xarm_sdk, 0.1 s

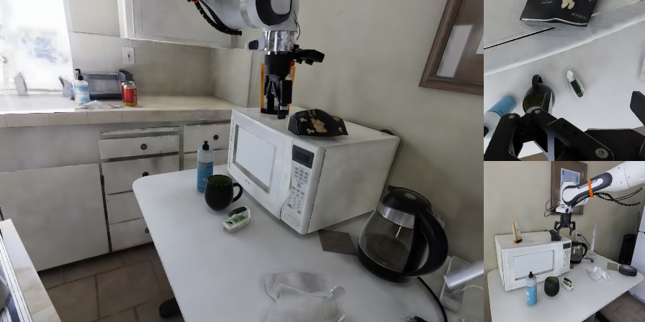R 695 -97 373, 8 -4 -100, -56 -83 -1, 88. Camera 69 -517 526, 71 60 -38, 67 -74 9
arm.set_servo_cartesian([694.7, -96.8, 372.8, -179.4, -5.4, -34.0])
arm.set_gripper_position(850)

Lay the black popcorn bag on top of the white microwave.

arm.set_servo_cartesian([690.6, -95.2, 376.7, -178.8, -5.2, -35.1])
